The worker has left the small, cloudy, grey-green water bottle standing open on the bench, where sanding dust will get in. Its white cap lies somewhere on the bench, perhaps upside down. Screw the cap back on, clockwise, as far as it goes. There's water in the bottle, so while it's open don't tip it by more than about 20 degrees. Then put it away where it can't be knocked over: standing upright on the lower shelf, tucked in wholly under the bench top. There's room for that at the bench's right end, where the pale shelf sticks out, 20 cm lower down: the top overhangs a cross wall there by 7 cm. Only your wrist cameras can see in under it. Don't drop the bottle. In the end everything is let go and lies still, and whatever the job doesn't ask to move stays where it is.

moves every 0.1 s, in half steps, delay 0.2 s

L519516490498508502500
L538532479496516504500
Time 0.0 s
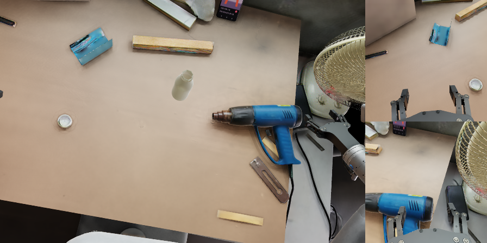C572 R628690314482557580598500521073e597673196 L413692325543559568585500447073e403669205

L553544472495522505500
L555546469495522505500
L555548469495522505500e482480488
L555548469495522505500e477476493
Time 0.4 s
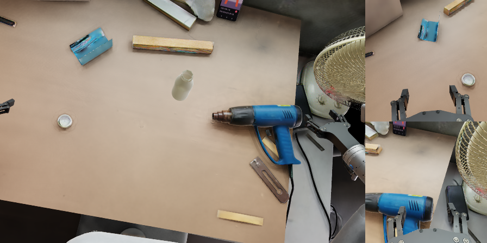C572 R628690314482557580598500521073e597673196 L420698322548562562578501438073e403668203

L555550467493524507500
L555548469493522505500
L534530480496514502500
L528526483496512502500
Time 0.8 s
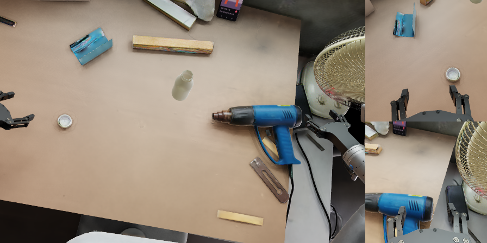C572 R628690314482557580598500521073e597673196 L431707316555566552568501426073e400664202

L530528482496514504500
L534528482496514502500
L526522485496510502500
L521518489498508502500e487490506
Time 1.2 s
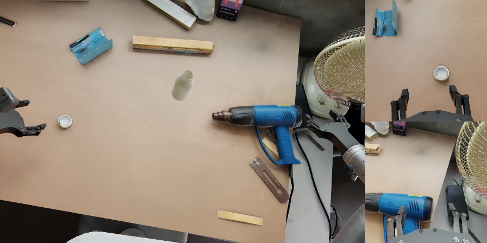C572 R628690314482557580598500521073e597673196 L437713312558568544560501420073e398663203

L513510494e487488506
L509510493498504500500
L509510493498504500500
L511510495498506502500
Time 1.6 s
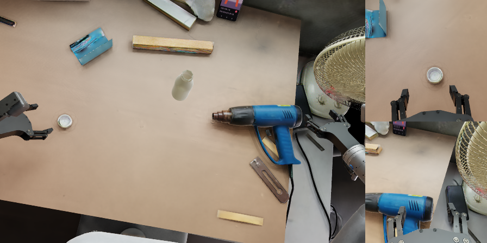C572 R628690314482557580598500521073e597673196 L441716311559569541556501417073e397662204

L509508495
L510506497
L509506495500504500500
L511508495
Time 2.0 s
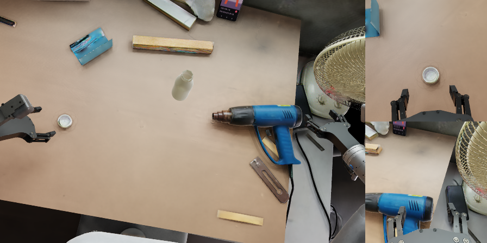C572 R628690314482557580598500521073e597673196 L442718309559571538554500416073e396662205

L506504497
hold
hold
hold
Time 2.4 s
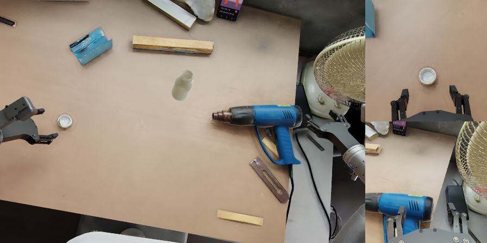C572 R628690314482557580598500521073e597673196 L444719308560571537553500415073e396662205

hold
L513516509500502500488
L524530515500502500488
L520522512500500500492
L517518510
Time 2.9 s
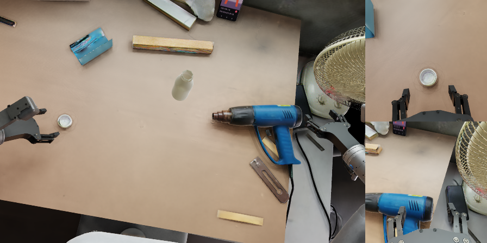C572 R628690314482557580598500521073e597673196 L444720309560571537552500415069e396662205

L517520510
L519522510
L515518508
L511512507
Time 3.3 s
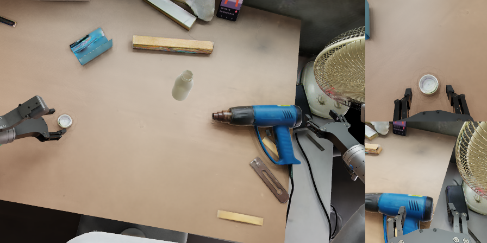C572 R628690314482557580598500521073e597673196 L449725312560571537552500415062e398665209

L509508505
L509508505
L509510505
L509508505
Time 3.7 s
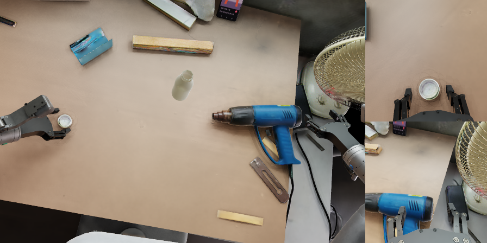C572 R628690314482557580598500521073e597673196 L451727313560571537552500415062e399666210

L507508505
L506508503
L504506502
L504502502
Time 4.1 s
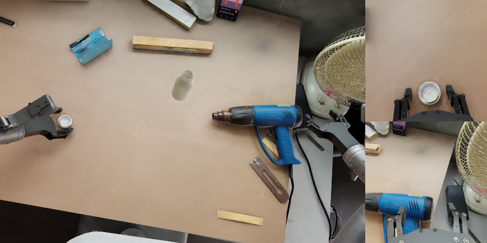C572 R628690314482557580598500521073e597673196 L452729314560571537552500415062e399667211

hold
hold
hold
hold
